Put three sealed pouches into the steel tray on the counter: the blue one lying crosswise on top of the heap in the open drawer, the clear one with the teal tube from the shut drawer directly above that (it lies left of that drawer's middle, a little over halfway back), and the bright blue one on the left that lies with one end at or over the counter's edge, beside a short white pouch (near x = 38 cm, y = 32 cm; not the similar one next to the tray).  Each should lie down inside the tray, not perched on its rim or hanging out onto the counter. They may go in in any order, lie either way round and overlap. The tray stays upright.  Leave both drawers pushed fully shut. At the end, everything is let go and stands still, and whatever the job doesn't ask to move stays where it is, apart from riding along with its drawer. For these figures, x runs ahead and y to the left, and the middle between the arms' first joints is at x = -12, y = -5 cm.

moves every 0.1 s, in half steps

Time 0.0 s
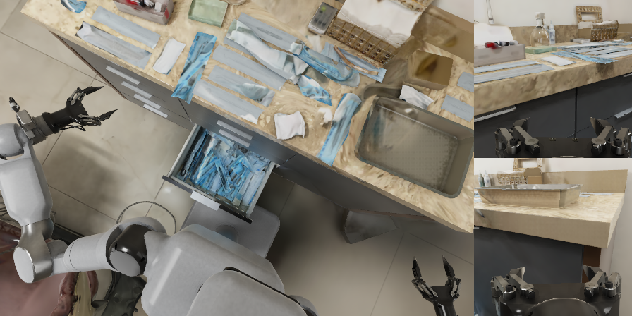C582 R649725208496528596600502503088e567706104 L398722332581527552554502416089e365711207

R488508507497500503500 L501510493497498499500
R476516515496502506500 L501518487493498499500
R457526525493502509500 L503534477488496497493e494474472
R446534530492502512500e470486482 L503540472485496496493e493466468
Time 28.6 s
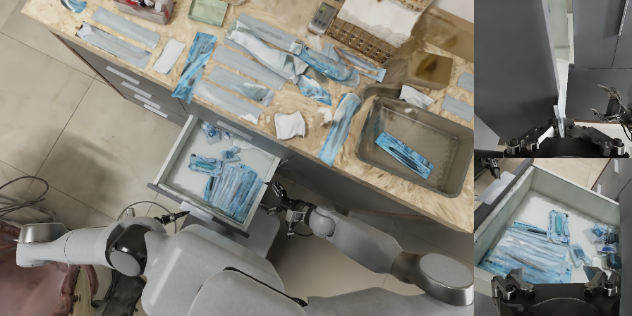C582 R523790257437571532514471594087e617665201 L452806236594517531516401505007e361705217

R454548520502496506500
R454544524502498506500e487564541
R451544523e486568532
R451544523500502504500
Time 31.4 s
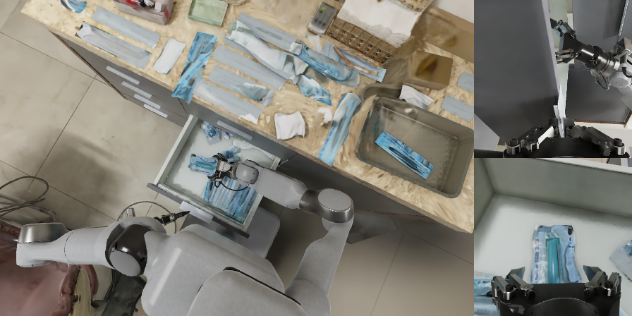C582 R469830287443581516524497597087e576718239 L452806236594517531516401505007e361705217

R504512514493498494500
R502510514493498494500e485514500
R505506511e494516492
R502504504
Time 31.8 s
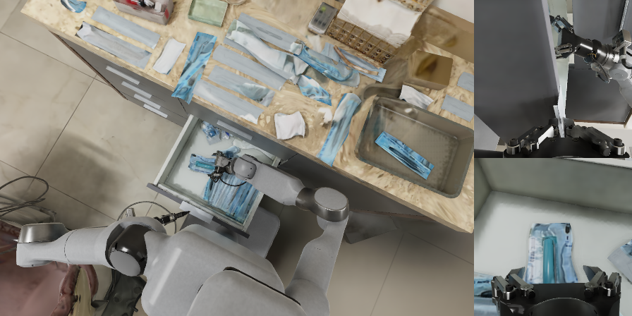C582 R468831289445583513523500597087e574720240 L452806236594517531516401505007e361705217

R504502498
R504502500
R504502500
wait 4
R499506498
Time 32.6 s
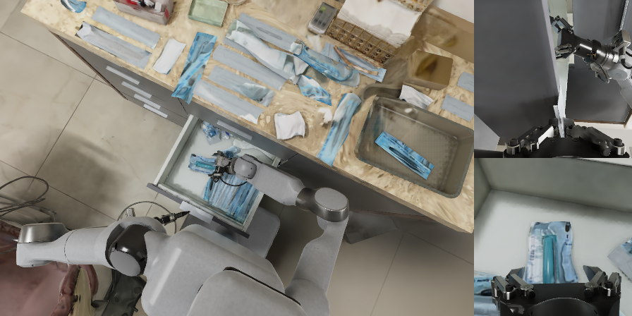C582 R469831289446583513523500597087e574720239 L452806236594517531516401505007e361705217

R497512499500504500500
R497512497
R497512497
R498512501501504502500e498524481
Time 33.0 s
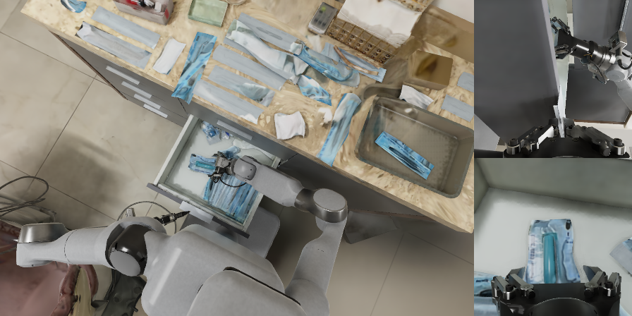C582 R469834289446583514525500597087e573722238 L452806236594517531516401505007e361705217

R497514499e499528478
R498516494
R498512501
R498510501
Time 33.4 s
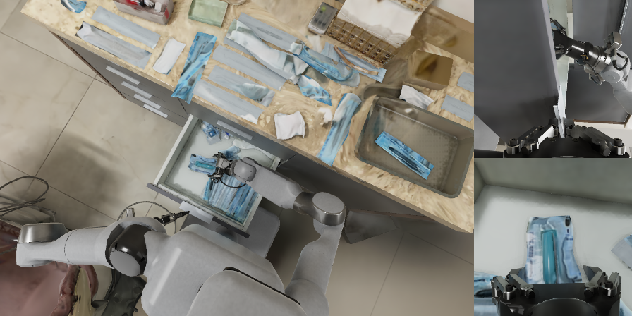C582 R469836289445582515526500597087e573725236 L452806236594517531516401505007e361705217

R497512499
R497514497e493518488
R499514498e494520485
R499514498
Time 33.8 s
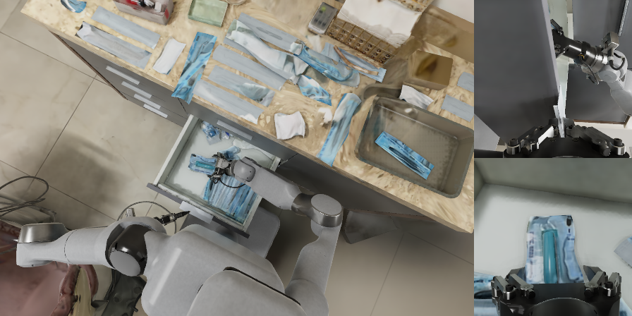C582 R468838289445582514526500597088e571728234 L452806236594517531516401505007e361705217

R500500500
R500500500500500500500
hold
hold
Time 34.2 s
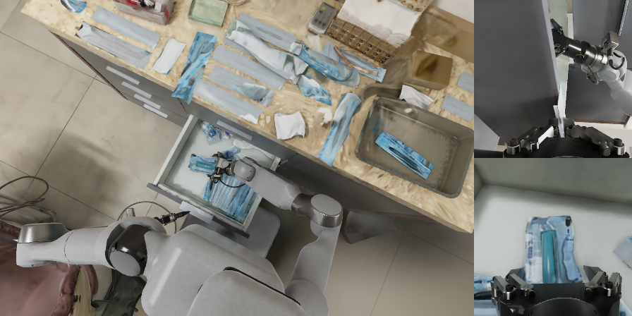C582 R468838289444582515526500597088e571728234 L452806236594517531516401505007e361705217

R499502498500500500494
R499502498500500500494
R499502498500500500488
R502504499500500500488
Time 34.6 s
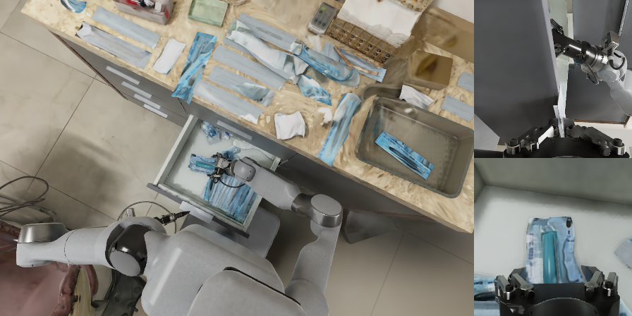C582 R467838289444581514526500597079e571728234 L452806236594517531516401505007e361705217

R502504499500500500488
R504506500499500498488
R507506501499500498488
R507506501501502497488
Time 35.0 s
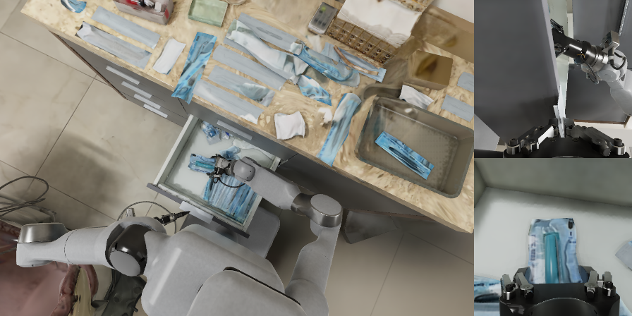C582 R467837289443581514525501597070e571728234 L452806236594517531516401505007e361705217

R509506500501502497494
R509506500501502497494
R507508501499500498494
R507508501499500498504
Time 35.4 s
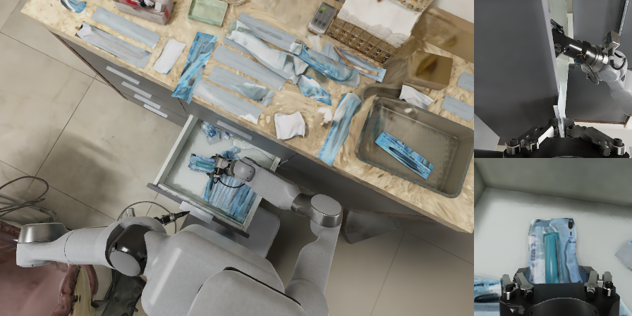C582 R467837289443581514525501597070e571728234 L452806236594517531516401505007e361705217

R507506501
R507506501
R507506501
R505484491501508497500
R503460481502514499500
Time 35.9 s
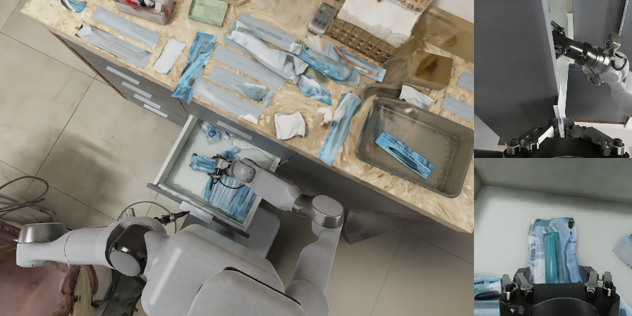C582 R469836288446582517529500596070e574728232 L452806236594517531516401505007e361705217

R493422464502522506500
R485394456503526507500
R504386455504528509500
R521386463504530509500
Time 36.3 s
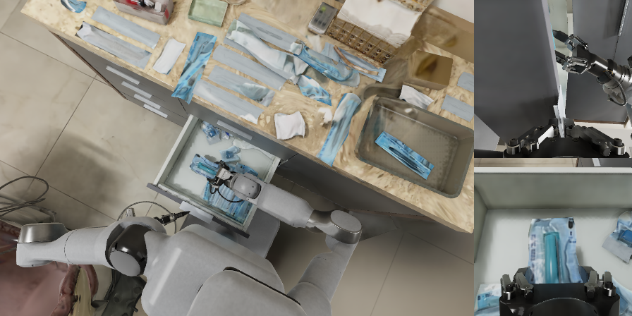C582 R471821282448581528546499589070e584729222 L452806236594517531516401505007e361705217

R547398473503530507500
R551400478504528509500
R565406485506530508500e561470434
R563408484505530507500e557462440
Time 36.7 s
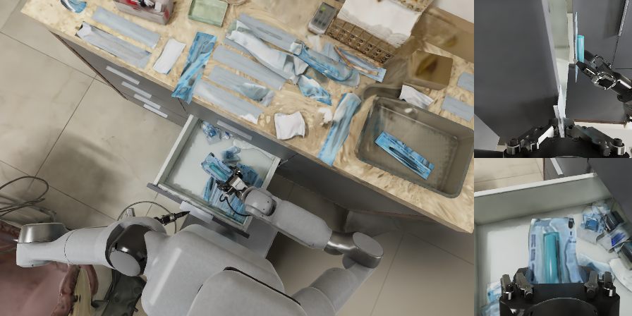C582 R484803277453579541565499576070e597726205 L452806236594517531516401505007e361705217

R566406487505528507500
R565406485505528507500
R536442489504516505500
R499474494e509488496
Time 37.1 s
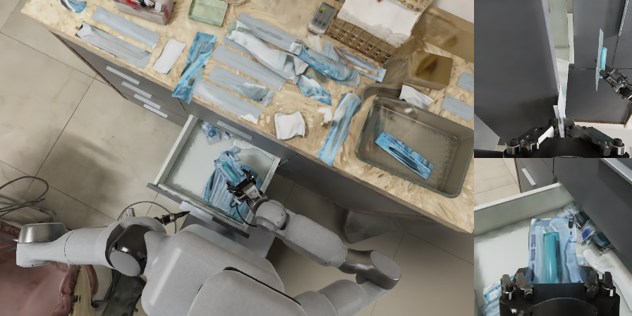C582 R497788275460576551578500563070e605721192 L452806236594517531516401505007e361705217

R494492501e503492512
R500494504
R497494503
R497496503
R496496502
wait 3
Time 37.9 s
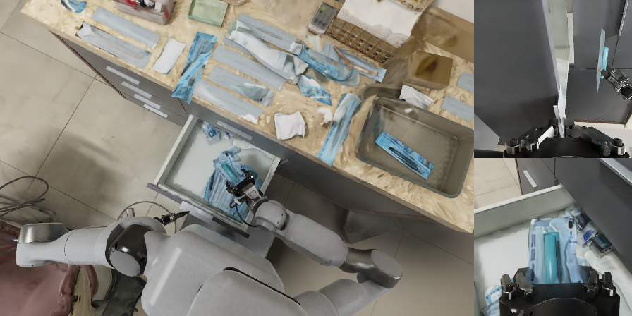C582 R496788275459576551578500563070e606719194 L452806236594517531516401505007e361705217

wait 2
R507486497499498498500 L506500515
R515472495497494497500 L514500527
R528452494498492494500e534430522 L525500552
R534442492499490492500e542402532 L536500572
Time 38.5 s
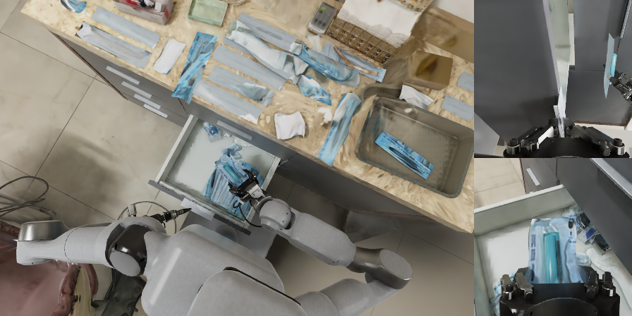C582 R500781273459578547575499566070e610711196 L454806241594517530516401506007e361706219

R537436490499486492500 L539500579
R535436489497486493500 L538500577
R537438490499488492500e529386511 L536500574e506516508
R535436489499488492500 L536500574e507518506
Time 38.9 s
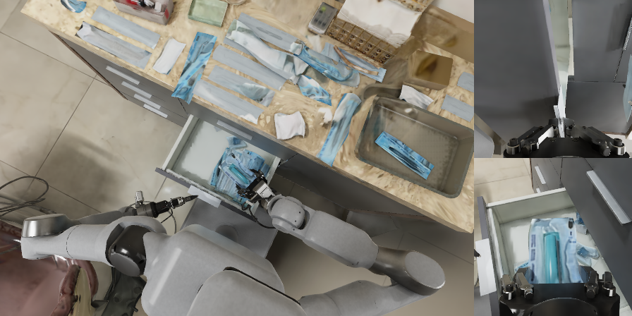C582 R506770271459580543569498572070e616692200 L460806253594517530516401506007e362708222

R537438490499488492500 L536500574
R537438490499488492500 L536500574
R539440490497488493500e505384482 L536500574
R537438490499488492500e500388476 L536500574
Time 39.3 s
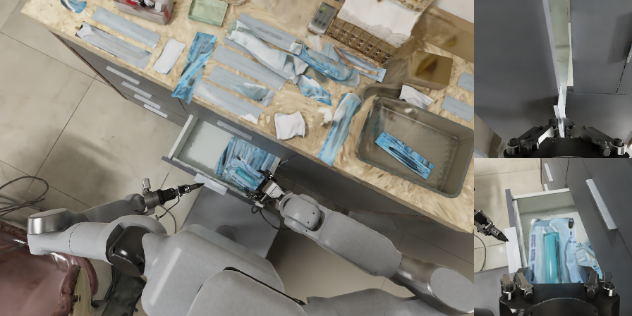C582 R514756268459584536562496579070e619667197 L467806267594517531516401506007e364712225

R541438493499488492500 L536500572
R537438490497488493500 L536500572
R541438493499490492500e487408460 L536500572
R541438493499490492500e483414457 L536500572e520534506
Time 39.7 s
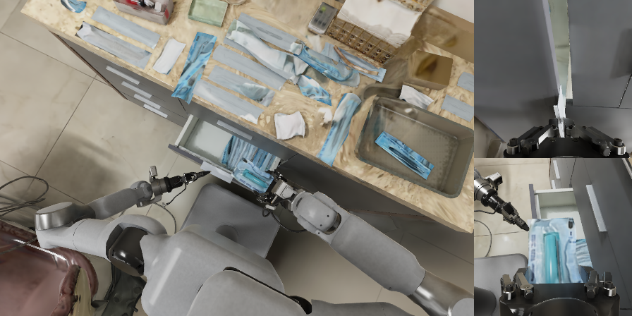C582 R521743266460586530554495584070e617649189 L474806281594517531516401506007e366716228

R541438493499488492500 L535500570e521534504
R540438496499488492500 L535500570
R540438496499490492500e481442456 L535500570
R540438496499490492500e479446457 L535500570
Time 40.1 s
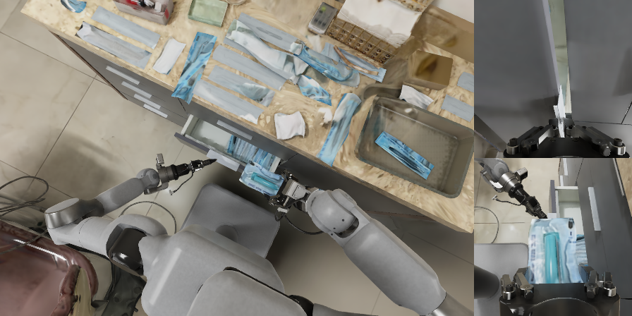C582 R528731263462589525545495589070e614638180 L480806294594517531516401506007e370723231

R540436496499490492500 L535500570
R540436496499490492500 L534500568
R540438496497490493500 L534500568
R540438496498492494500e474456465 L534500568
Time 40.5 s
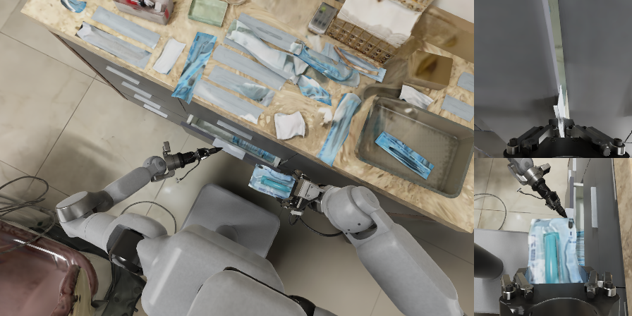C582 R535719261464591519537495593070e611632173 L487806306594517531516401506007e375728236

R543438499499492494500e471454464 L533500566
R548438499499492494500 L532500564
R548442501500494496500 L528500555
R550444504500496496500e477472473 L523500547
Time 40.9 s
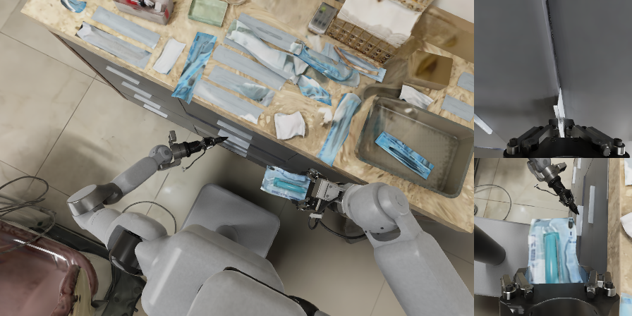C582 R543707260467593516531494595070e606626167 L492806318594517531516401505007e381733241

R553448507e474470476 L513500525500500500522
R559450509500500496500 L505500511500500500522
R562456512 L503498507502500499518e497490519
R562460517502502499500 L503490507504500498505e494488522
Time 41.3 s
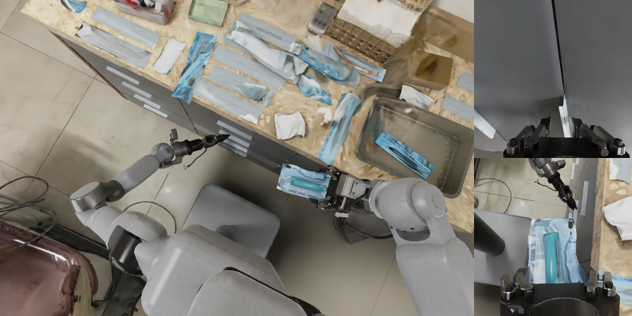C582 R555698261469594516529494596070e603622163 L493808319593518531517402506027e382733243

R565466520504506500500 L495486498502500499505
R566470521505508502500e490490487 L488484488
R567476523504510505500e490488491 L477484473502500499508
R570482526503512503500 L470480465504500498506
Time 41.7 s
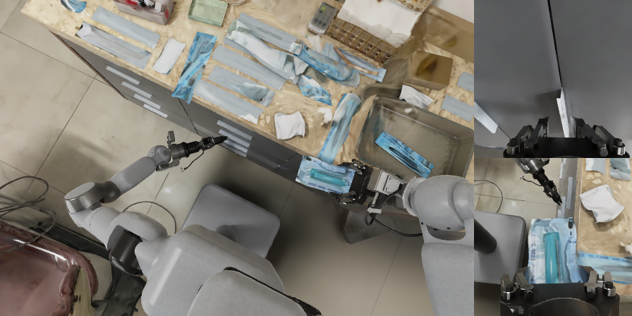C582 R567692265468593520534491594070e602621161 L489806315593518531517402505034e378730242

R569488529504512505500 L468468472509500500511
R569492529504514505500 L470458482515500504508
R569496529504514505500 L475444493519502505509
R567496530505514507500 L480440498519502505505
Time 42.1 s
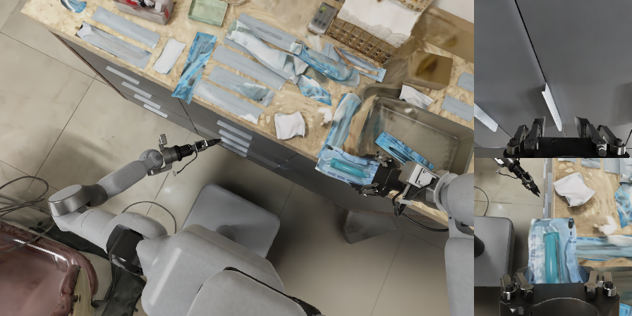C582 R581690271467591526542489590070e604623161 L483799312593518533521402495045e371721240

R567498530505516507500 L483440501520502506507
R569498529505516507500 L482440499520502506505
R570496531507514506500 L482442499520502506506
R571498532505516507500e504502514 L482442499520502506500
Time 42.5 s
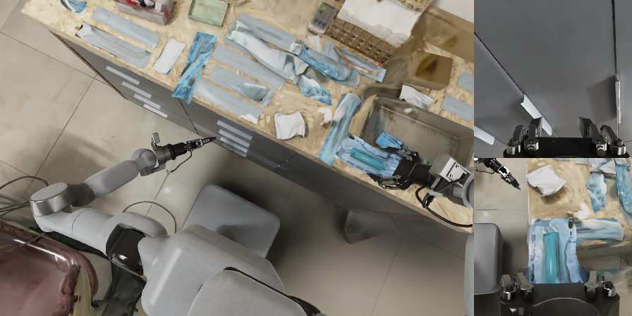C582 R594690277466588533551487585070e606626163 L478789313592519535527406481051e365710241

R568498531505516507500e503500516 L484442498520502506506
R570498531504516505500 L483442496520502506505
R570498531506516504500 L483442496520502506507
R570498531506514504500 L483442496519502505505
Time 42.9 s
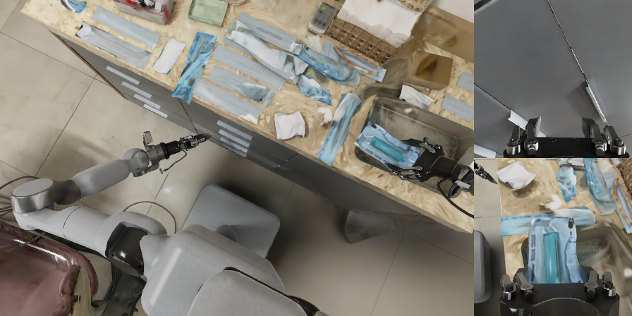C582 R607689283467586540560486579070e607626167 L473779314591519538532411467058e361697245

R569504529505514507500 L485442496519502505506e487430521
R570510531505514507500 L483444496518502507505
R564524527504512505500 L483444496518502507507
R561536524503510503500 L485446496518504507505
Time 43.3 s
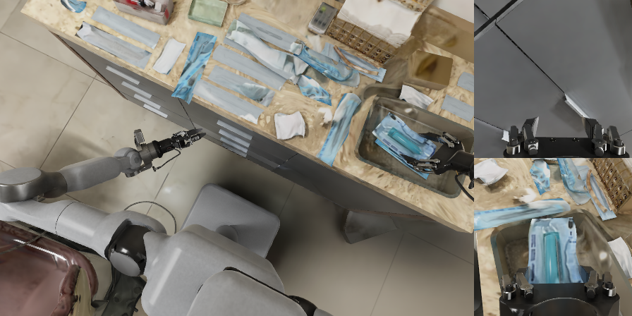C582 R620692289468583546567485573070e609629171 L468768315589518541537419455065e361680253

R547546517501506502500 L487454490516504506506
R533546512 L493466483511506506500e573398627
R521540508 L492484477508506509500e540444552
R513522505 L491486493506500504500
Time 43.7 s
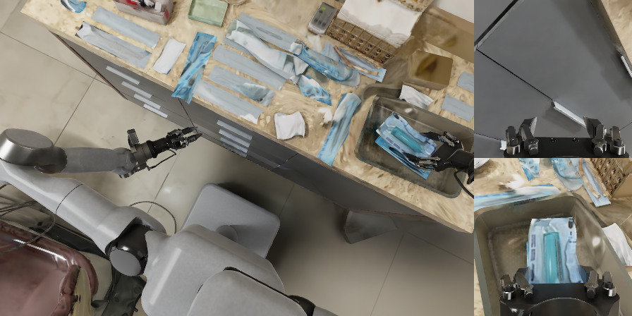C582 R625700291468583547568486572070e611631175 L466762314589518541539425447070e371662273

R510518502 L497480499505500502500
R509520505 L494478501507500501500
R508524503 L496480500507502501500e501482497
R507518501 L494484501e495488489
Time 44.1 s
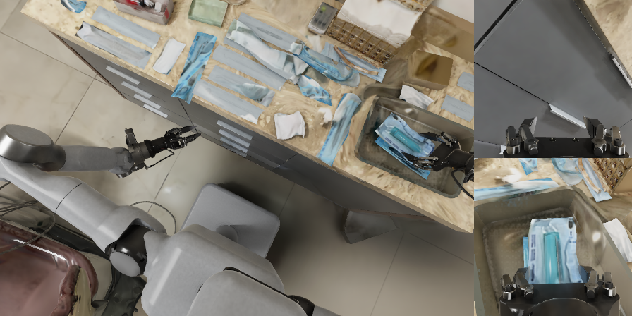C582 R627704292468583547568486572070e611633176 L465759314589518541540428444070e372659274

R507514501 L494484502504498500500
R509514500 L496484500
R509516500 L497484499505500502500
R507516501 L496484502505500502500e497486493
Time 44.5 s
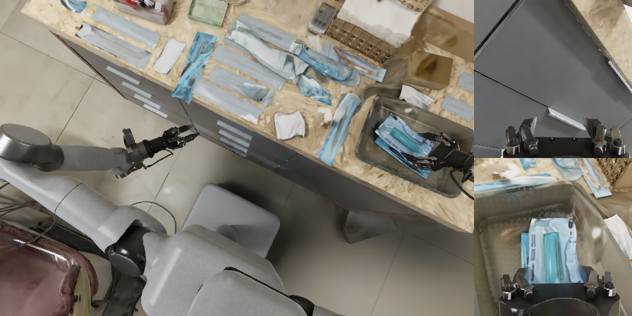C582 R628707292468583547568486572070e612633177 L464757314589518542541430442070e372657274

R504510500 L498488501e491494484
R504504500 L499492503
L500494500
L500496500
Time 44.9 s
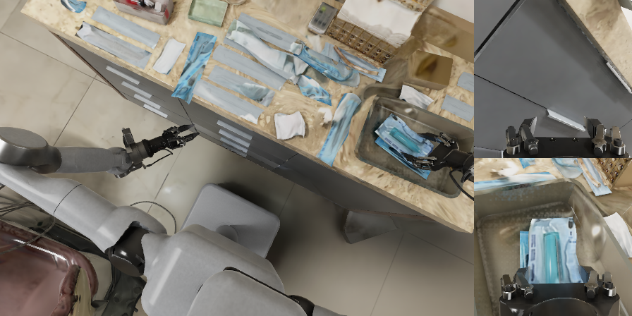C582 R628707292468583547568486572070e612634177 L464756314589518542541430442070e371656272

L500496500
L500496500
L500496500
hold
hold
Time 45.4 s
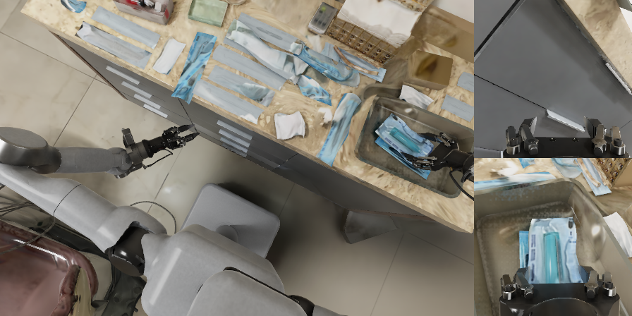C582 R629707292468583547568486572070e612634178 L464756314589517542541430442070e371656272

hold
hold
R499500498500502500515 L496484500506500504500
R500500500500502500515 L491470500510500509500
R500498500500500500512 L490454498513500514500
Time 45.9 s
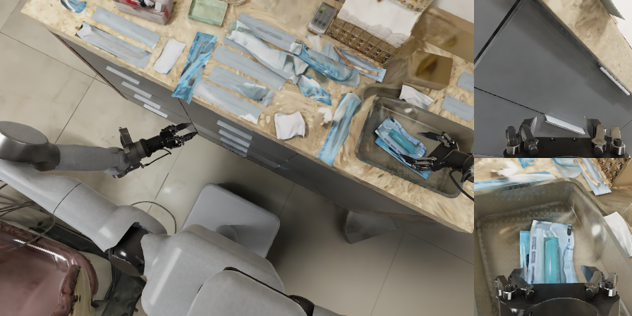C582 R628707292468582547569486571081e612634177 L463752314588518543544434439070e374651274

L488442497516500517500e515418474
R498484496 L487436499517500519500e495420439
R499468494497500497500 L486430502519498518500
R500444491493502494500 L486430502521498517500
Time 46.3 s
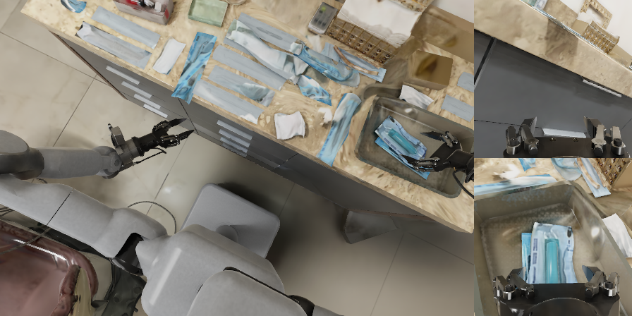C582 R628703291469584545569487572084e611632177 L460739314585525546552450431070e377633265

R501432487491502493500 L487432499521500517500e506428428
R500430476491502493500 L486432502519500518500
R501436467490502491500 L486432502519498518500
R496454451487502490500 L487434499520500520500e523432422
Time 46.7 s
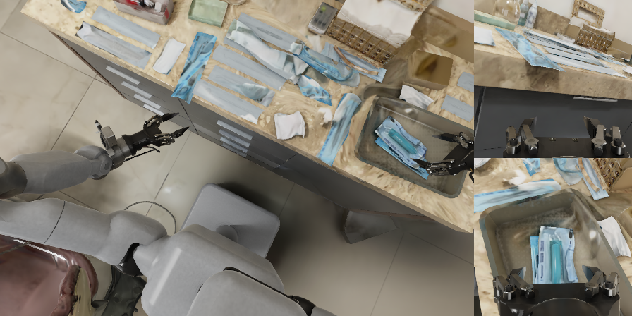C582 R628691285474589539569489572084e607625175 L457726314581530550558468425070e381618251

R490468441487502490500 L487432499521500517500
R483490431486502493500 L484432503521498517500
R482502429488502492500 L485436500520498520500e531450410
R482510429488500492500 L488434503518496521500e529456396
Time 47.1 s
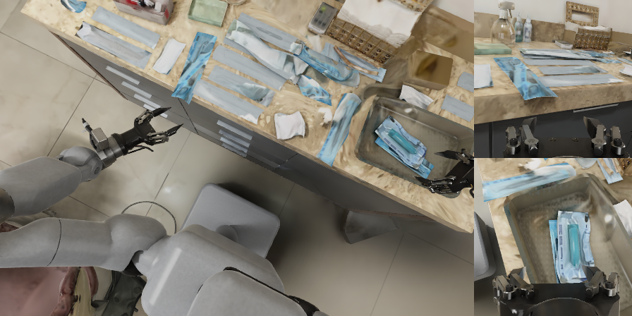C582 R626688274480593532570491571084e604622168 L454714314577533554561484422070e387607237

R480510428486500493500 L489430509517494519500
R482512429486500493500 L499446518506486519500
R482510429488500492500e470476456 L506462530497476519500e544474411
R482510429488502492500e464470457 L521478528492474517500e531486426
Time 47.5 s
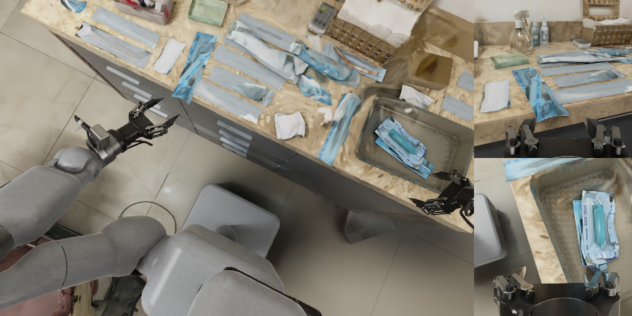C582 R622691257486597522570494572084e600619158 L452704320563542566573497432070e397599218

R484508428487502490500 L527480532490472511500
R490508456491500495500e481488476 L522492515492486508500e514494477
R492504486e491492493 L515498500e484512483
Re497496499 Le465522485
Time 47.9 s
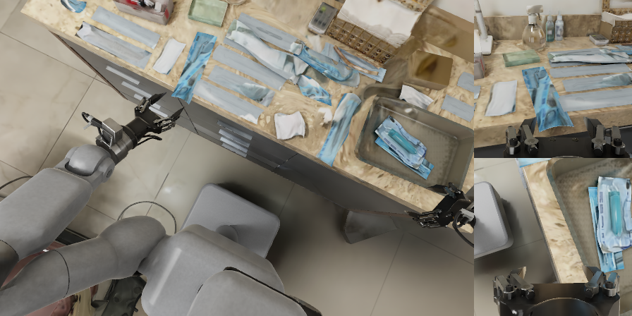C582 R621692250489598517570496572084e596617154 L455702323554548569579498439070e398598212

Re499500498 Le462526484
Re499500498 Le465526485
hold
hold
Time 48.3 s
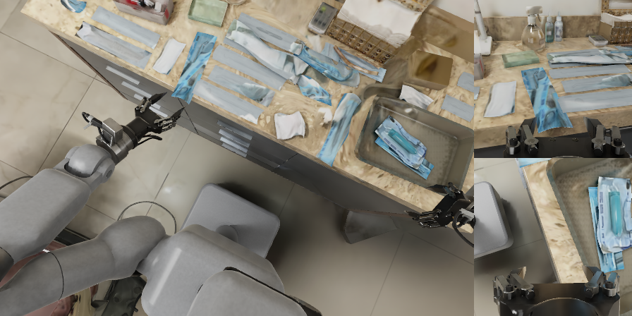C582 R621692250489598517570496572084e596617154 L455702323554547569579498439070e394602210

hold
hold
hold
hold
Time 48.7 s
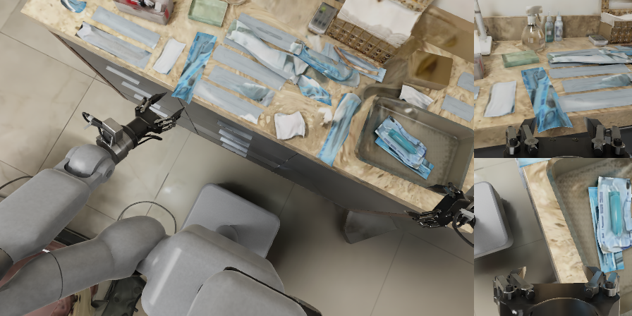C582 R621692250489598517570496572084e596617154 L455702323554547569579498439070e393602210

hold
hold
hold
R498502486 L502504506494494502500
R495504474497502497500 L504506514490490507500
